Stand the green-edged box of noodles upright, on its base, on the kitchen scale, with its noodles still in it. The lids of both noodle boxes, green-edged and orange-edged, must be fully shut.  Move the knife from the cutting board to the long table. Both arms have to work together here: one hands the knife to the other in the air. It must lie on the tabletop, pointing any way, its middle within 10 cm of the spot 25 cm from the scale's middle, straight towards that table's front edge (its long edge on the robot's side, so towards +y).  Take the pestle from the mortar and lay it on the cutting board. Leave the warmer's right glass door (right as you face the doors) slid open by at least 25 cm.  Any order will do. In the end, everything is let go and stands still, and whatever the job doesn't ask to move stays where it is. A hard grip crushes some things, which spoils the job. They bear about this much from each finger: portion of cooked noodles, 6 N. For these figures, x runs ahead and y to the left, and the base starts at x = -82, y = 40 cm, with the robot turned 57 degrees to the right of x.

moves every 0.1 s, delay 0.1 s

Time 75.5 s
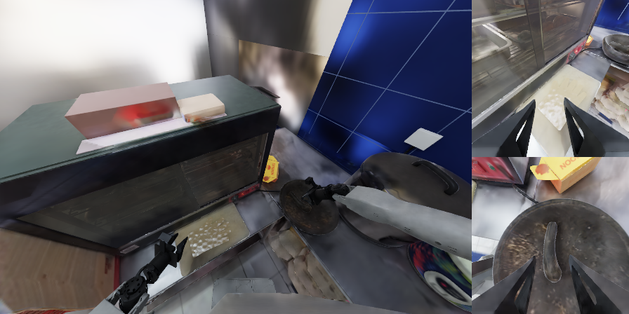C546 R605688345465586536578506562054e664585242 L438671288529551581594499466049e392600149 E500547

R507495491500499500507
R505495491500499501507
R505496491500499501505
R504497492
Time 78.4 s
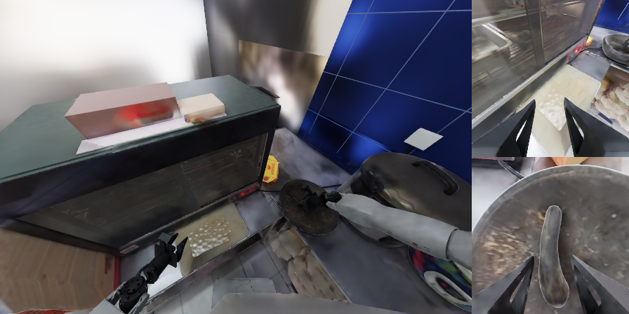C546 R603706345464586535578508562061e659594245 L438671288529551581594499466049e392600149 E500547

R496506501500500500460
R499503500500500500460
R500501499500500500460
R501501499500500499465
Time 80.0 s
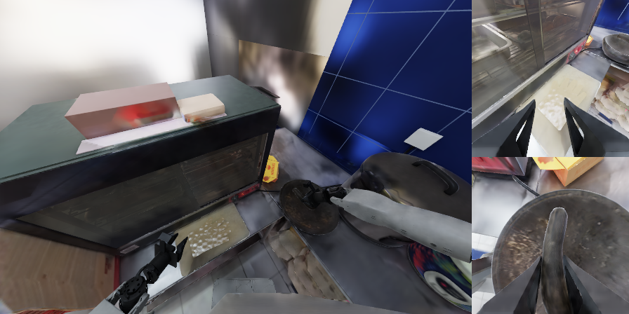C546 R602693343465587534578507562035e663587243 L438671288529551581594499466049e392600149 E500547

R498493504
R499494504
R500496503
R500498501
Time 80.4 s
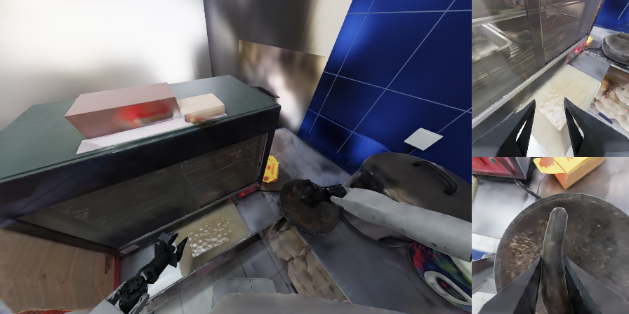C546 R601691344464587534578507562035e663587243 L438671288529551581594499466049e392600149 E500547

hold
hold
R486498496499501500490
R471497492
R473498492
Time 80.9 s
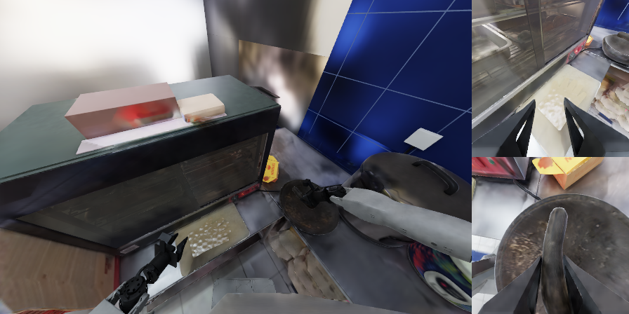C546 R600691344466587535579507561035e663587243 L438671288529551581594499466049e392600149 E500547

R471500490
R469500490498500500490
R460499488
R468499491
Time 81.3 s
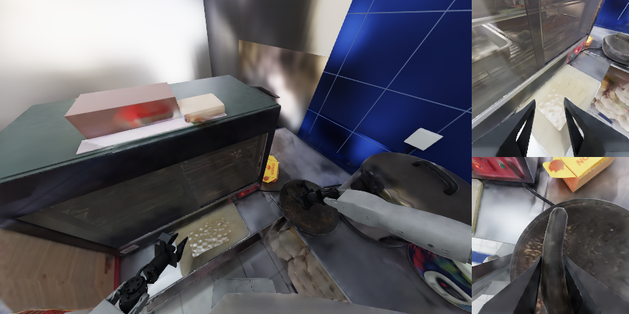C546 R590690341466588534580507560035e662589244 L438671288529551581594499466049e392600149 E500547

R467499491498499501490
R467499490
R461498489498500500490
R470499491
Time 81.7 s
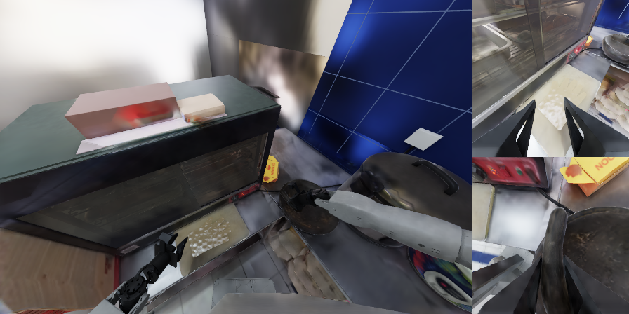C546 R578689338466588533580508560035e659592246 L438671288529551581594499466049e392600149 E500547

R467500490
R465500489498500500490
R460500487
R467500490
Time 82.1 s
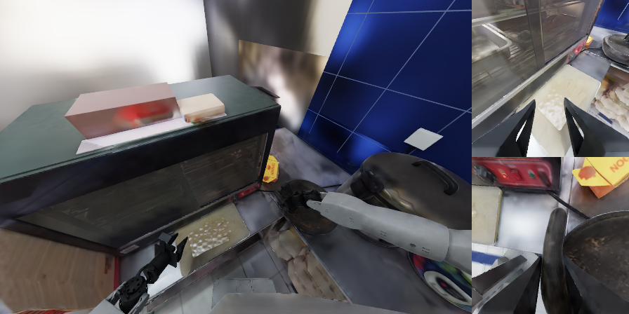C546 R567689335467589532581508558035e656596248 L438671288529551581594499466049e392600149 E500547

R465501489498499502490
R466502489
R461502488498500500490
R470501489e488507512
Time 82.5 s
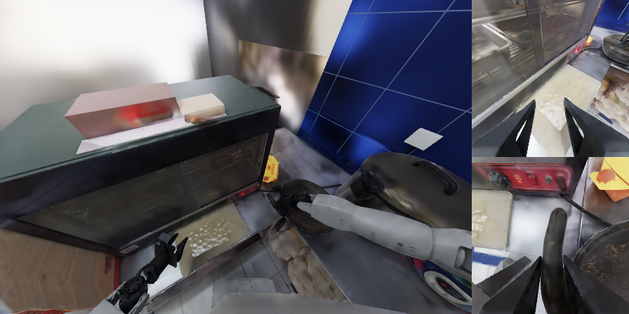C546 R556689332467589531581509558035e652601251 L438671288529551581594499466049e392600149 E500547

R465501488e486507515
R464500492499500500490
R460499495
R467499494499499501490
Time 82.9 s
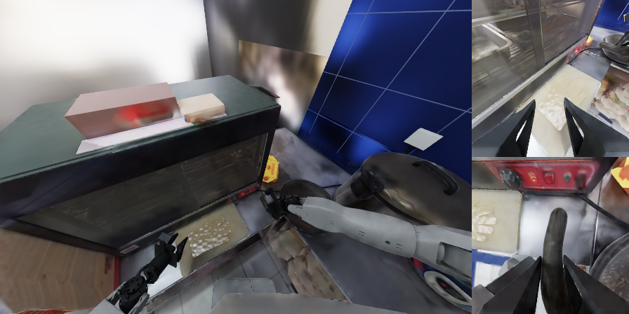C546 R545691329469590530582510556035e647605255 L438671288529551581594499466049e392600149 E500547

R464503488497499502490
R465506487e481511514
R462507487498500499490e477512516
R469502492
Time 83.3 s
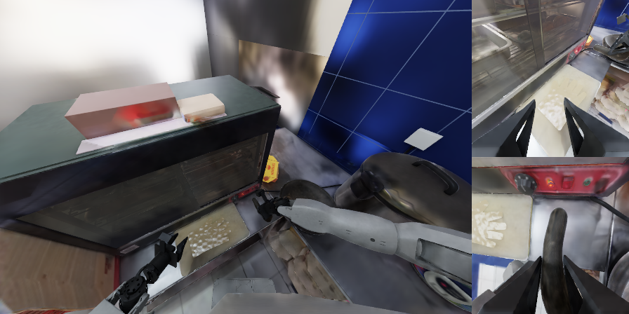C546 R533693325469591528583511555035e640610259 L438671288529551581594499466049e392600149 E500547

R466499494499499501490
R466503493
R461507490498500500490
R469506489e480508512
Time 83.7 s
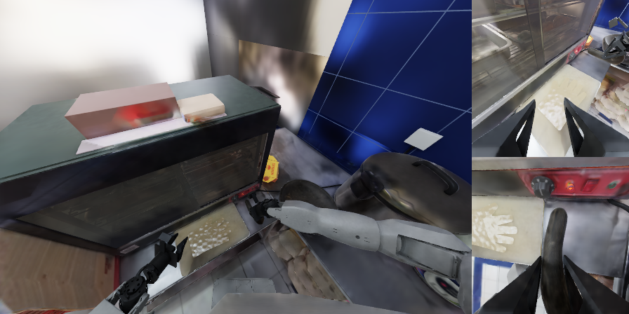C546 R522694323469591528583511554035e633615263 L438671288529551581594499466049e392600149 E500547

R465505486497499502490e478507513
R465503491498500500490
R461503495
R468502494
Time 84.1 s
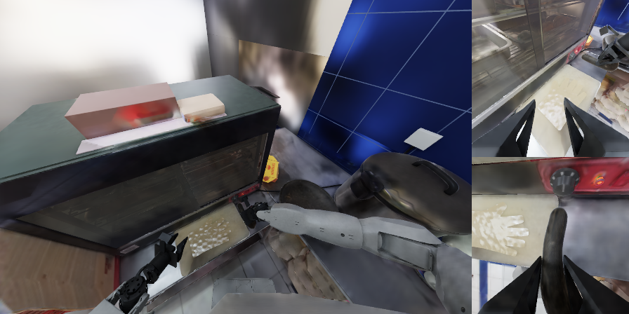C546 R511697320470592525584513553035e624619267 L438671288529551581594499466049e392600149 E500547

R466508487498499502490
R469518487497500500490
R478517491e478507507
R484520492e484504505
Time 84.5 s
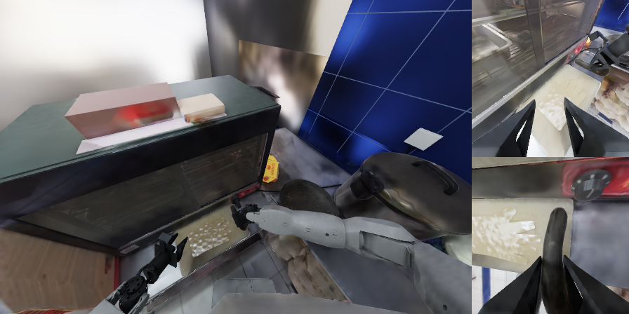C546 R500701317470592524584514552035e615624269 L438671288529551581594499466049e392600149 E500547

R488522495
R494528503
R497532499
R496525494
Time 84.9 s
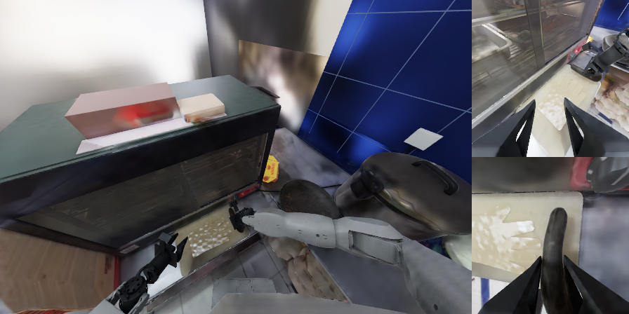C546 R497710317470592523584514552035e611625270 L438671288529551581594499466049e392600149 E500547

R495516494
R495506495500499501521e495506494
R496503495500499500521e496505494
R499503496500499499519
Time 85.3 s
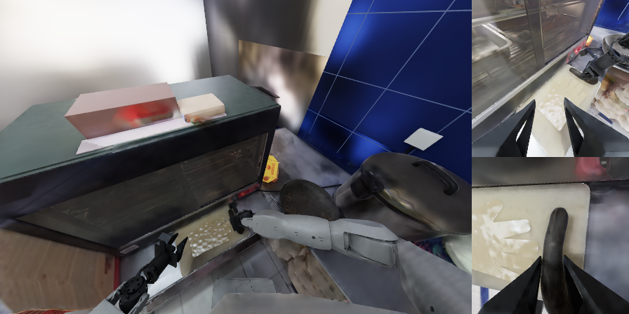C546 R496714318469592524584515552043e609627269 L438671288529551581594499466049e392600149 E500547

R499505492
R499505491
R499505492
R499504493
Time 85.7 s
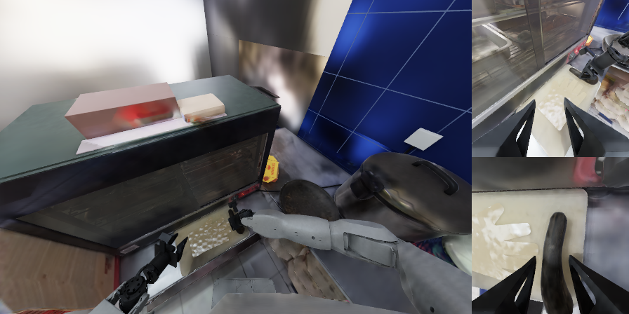C546 R496714318468592524584515552054e609628268 L438671288529551581594499466049e392600149 E500547

R502492495
R506482496
R510470493
R515464493
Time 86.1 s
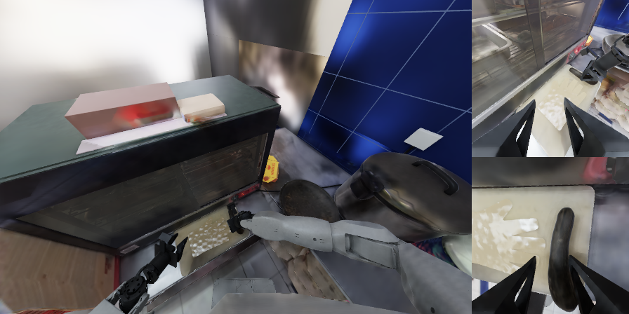C546 R495711314468592523583515553054e610627268 L438671288529551581594499466049e392600149 E500547

R516468494
R513473496
R507485499
R503494499
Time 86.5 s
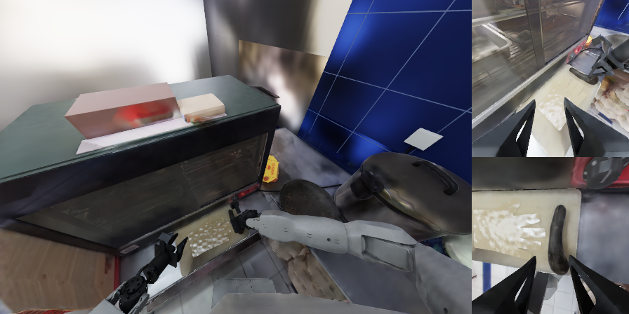C546 R500700312468592523583515553054e617624267 L438671288529551581594499466049e392600149 E500547

R502499501
R502499501
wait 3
R506490508504501502500
R512481516509501504500
R521471526514502506494
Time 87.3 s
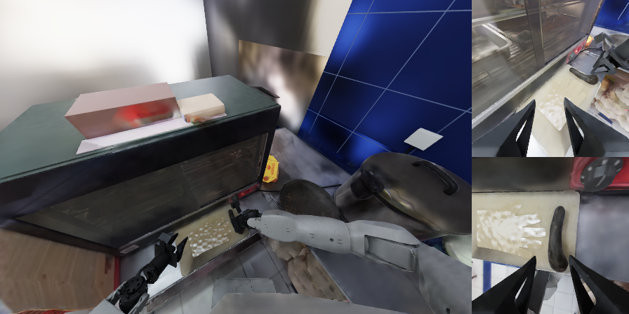C546 R501698312467591526583515554054e619623266 L438671288529551581594499466049e392600149 E500547

R526465532517503507494
R528463533518503507492
R528463531518503507500
R527464530517503507494
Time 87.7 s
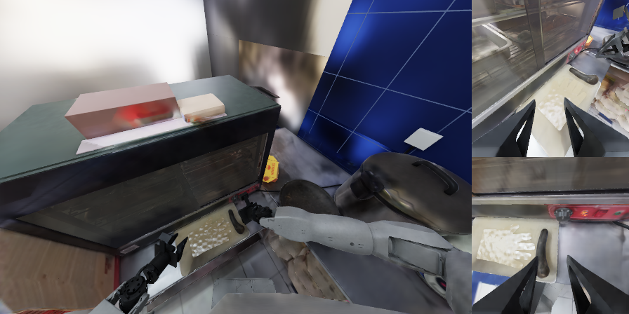C546 R509684324459579546583511554046e630617264 L438671288529551581594499466049e392600149 E500547

R527463531517503507500
R527463531518502507493
R526463531518502507495
R527463531518503507493
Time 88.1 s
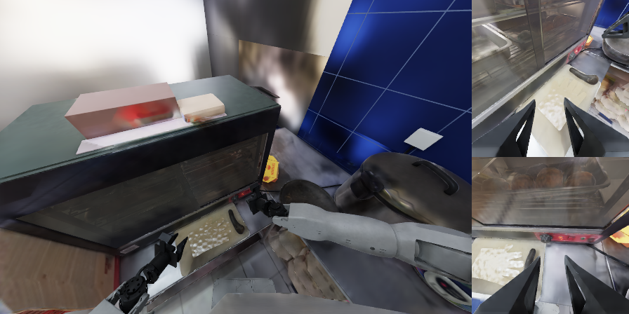C546 R518670337453560565584507554038e640610260 L438671288529551581594499466049e392600149 E500547

R526463530518503508500
R526463529517502508493
R527464529517502507500
R527464531518503507493
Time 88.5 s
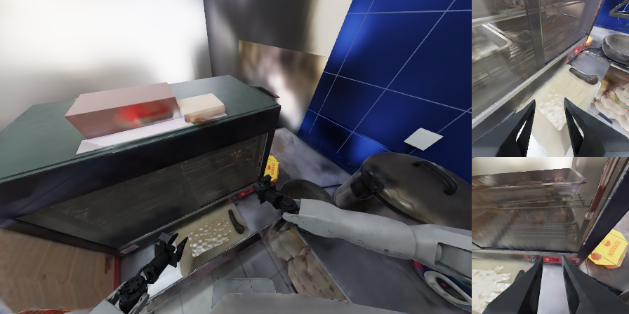C546 R527655348449536578585504553029e646605256 L438671288529551581594499466049e392600149 E500547

R527464532518503507500e507495492
R523471526515502505495
R519476520512502505500
R510493507505501502500
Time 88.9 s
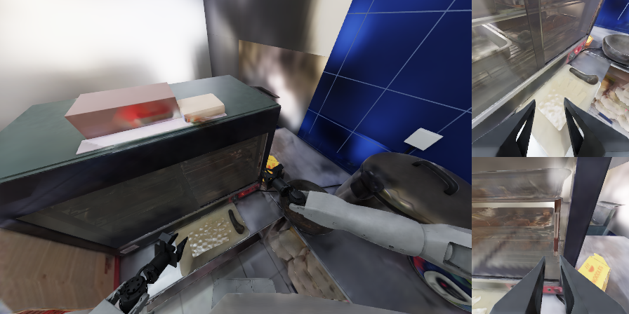C546 R536640361450511586586500551023e649603255 L438671288529551581594499466049e392600149 E500547

R504499501
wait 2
R497499503
R495500505
R494499507
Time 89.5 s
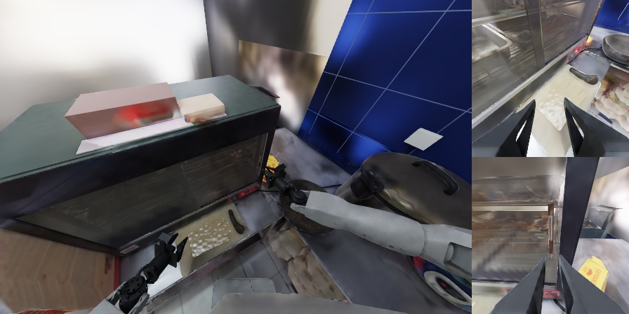C546 R538639362450509586587499550022e649603255 L438671288529551581594499466049e392600149 E500547

R493499507
R492499506
R494498507501499500500
R495497506
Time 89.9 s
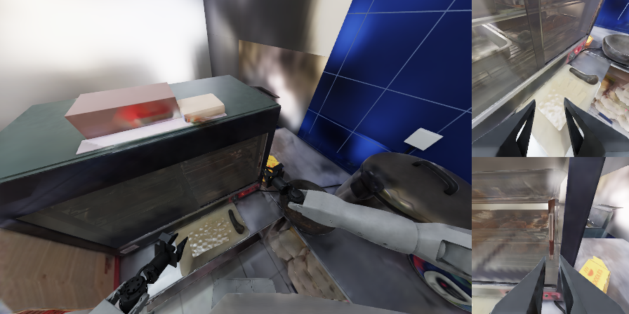C546 R536641364450509586587499550022e647604256 L438671288529551581594499466049e392600149 E500547

R497497504
R498497502
R499498501
R499498501
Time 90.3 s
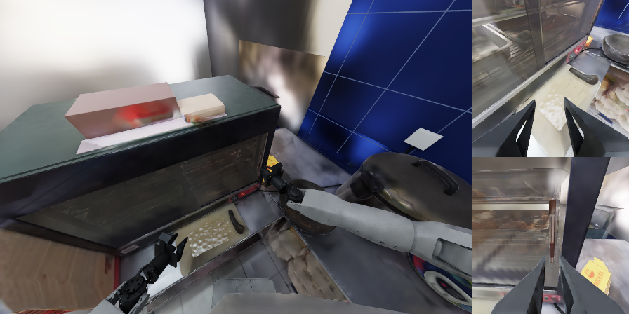C546 R535641365450508586586499550022e646605257 L438671288529551581594499466049e392600149 E500547

R499498501
R499498500
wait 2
R498499503
R496498506
R494498507
R494498507
R495499507
R496500507
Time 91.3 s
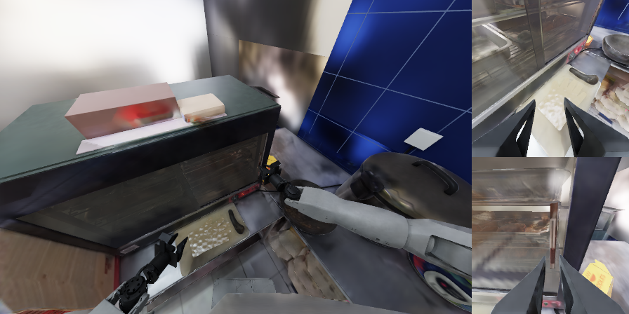C546 R533640368450508586586499551022e644605259 L438671288529551581594499466049e392600149 E500547

R496499508
R496499507
R497499504499500501477
R499499502499500501477
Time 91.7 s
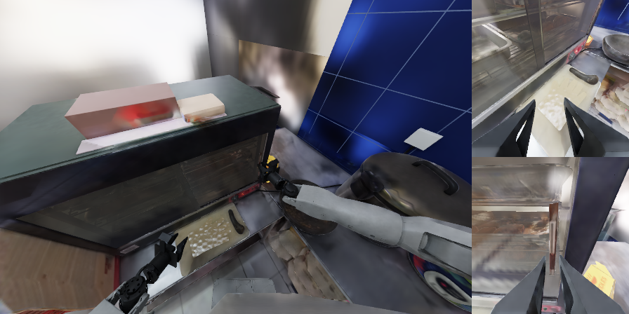C546 R532640371450508586586499550016e643606261 L438671288529551581594499466049e392600149 E500547

R500500500499500500490
R500500500499500500490
R500500500499500500490
R491500496
R483500491
R471500485
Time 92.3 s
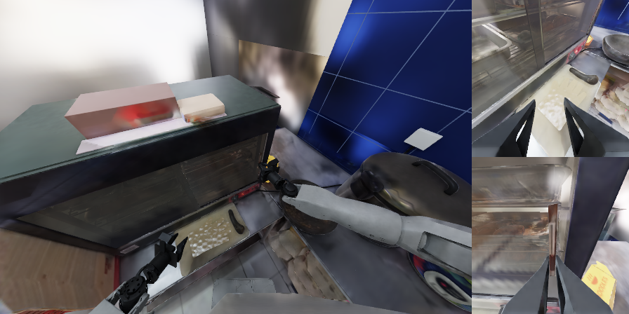C546 R531640371451508587587500549011e642607261 L438671288530551581594499466049e392600149 E500547

R460500480
R458498479501497500490
R456497477501496500490
R457498477500496500490
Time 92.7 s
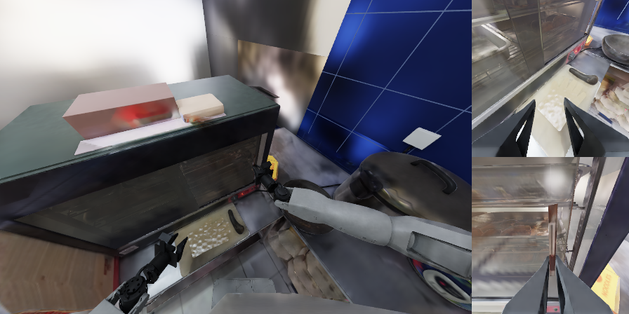C546 R522640366453508588588499547010e637610263 L438671288529551581594499466049e392600149 E500547

R457499477500497500490
R469499483500497500490
R468498483500497500490
R466499481
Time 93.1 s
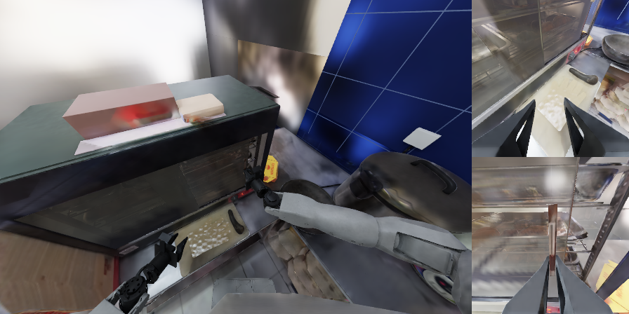C546 R510640360452508587588500548010e631615265 L438671288529551581594499466049e392600149 E500547

R460500478
R468498483500497500490
R468498483500496501490e481515498
R467499482e479517496
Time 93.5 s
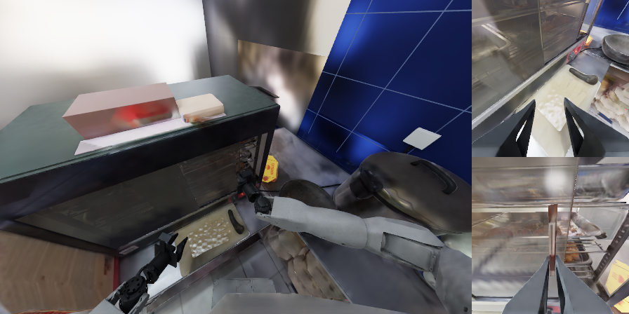C546 R500640354452508587588500548010e625619266 L438671288529551581594499466049e392600149 E500547

R462498480
R468500482
R468500482499497500490
R467499482
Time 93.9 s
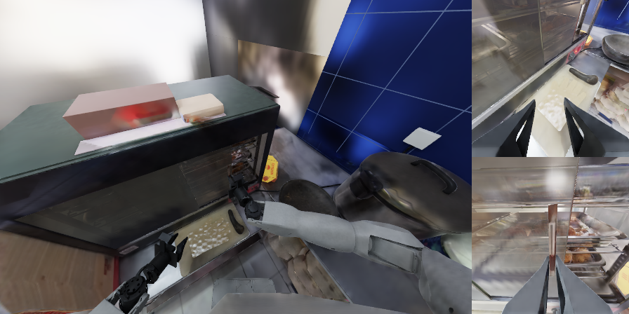C546 R489640349451508587587500549010e617625266 L438671288529551581594499466049e392600149 E500547

R463499479e470522491
R470498484e476520487
R469499482500497501490
R466500481
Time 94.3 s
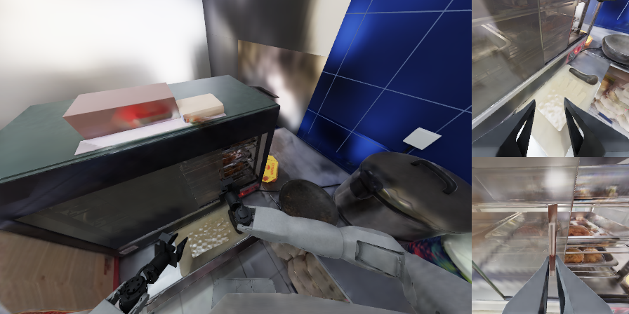C546 R479640343452509587587500548010e609631263 L438671288529551581594499466049e392600149 E500547

R470499483
R469498483e473518485
R470498484e472520480
R476499486
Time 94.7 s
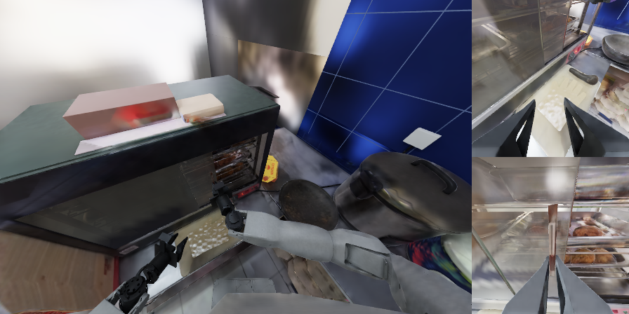C546 R470640339451508587587500549010e602635262 L438671288529551581594499466049e392600149 E500547

R480500487
R489500492500498500514e491507491
R494500495500498500512e495505491
R495499496500499500511
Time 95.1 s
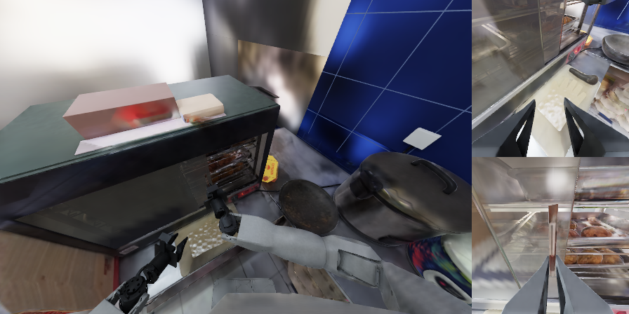C546 R465640336450508586587499550015e596639258 L438671288529551581594499466049e392600149 E500547

R498501497
hold
hold
hold
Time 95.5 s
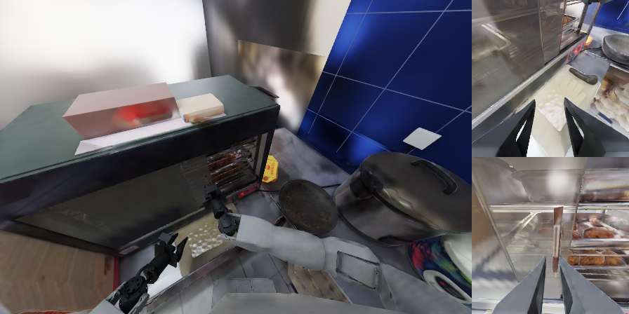C546 R464639336450508586586499550021e595640256 L438671288529551581594499466049e392600149 E500547

R504499490
R509498481
R513489472e514507473
R516481468e515509467
R516480473
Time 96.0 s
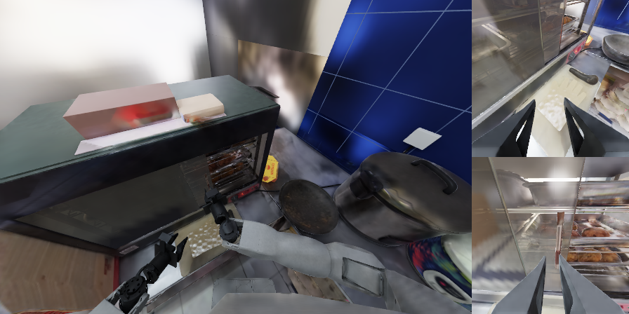C546 R467636328450508586586499550021e598641252 L438671288529551581594499466049e392600149 E500547

R512483476
R508489490e504503484
R505494498e500503488
R502501500
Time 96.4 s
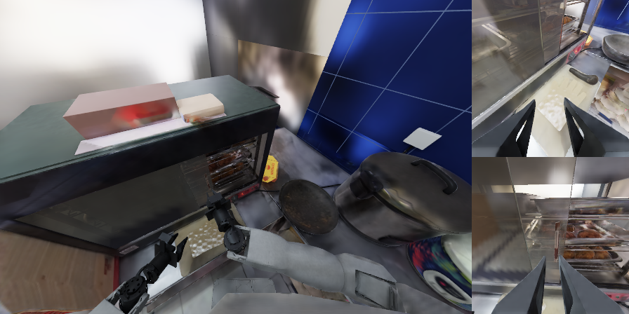C546 R471630322450507586586499550021e601643245 L438671288529551581594499466049e392600149 E500547

R499503496
hold
hold
hold
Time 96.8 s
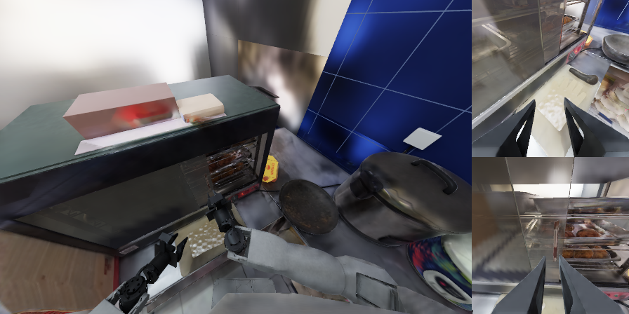C546 R471631321450508586586499550021e601644244 L438671288529551581594499466049e392600149 E500547

hold
hold
hold
hold
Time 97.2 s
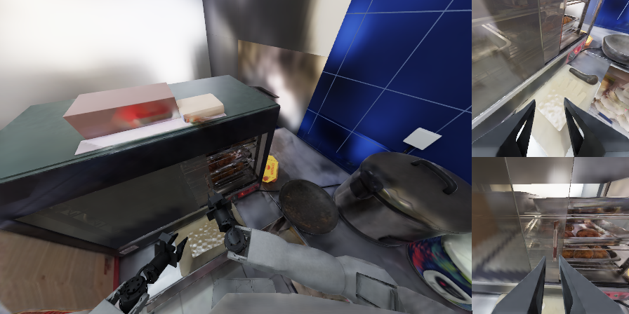C546 R471631321450508586586499550021e601644244 L438671288529551581594499466049e392600149 E500547

hold
hold
hold
hold
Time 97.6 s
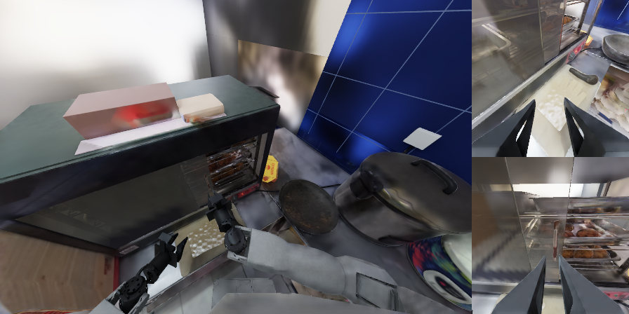C546 R471631321450508586586499550021e601644244 L438671288529551581594499466049e392600149 E500547

hold
hold
hold
hold
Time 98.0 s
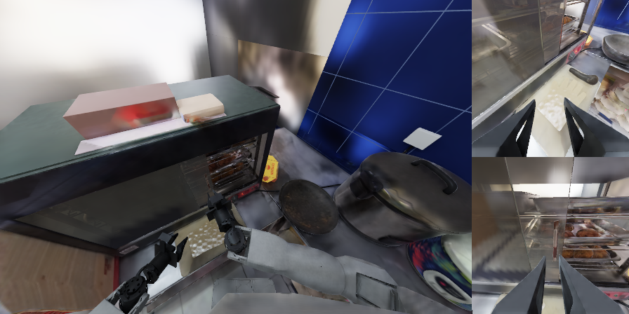C546 R471631321450508586586499550021e601644244 L438671288529551581594499466049e392600149 E500547

done
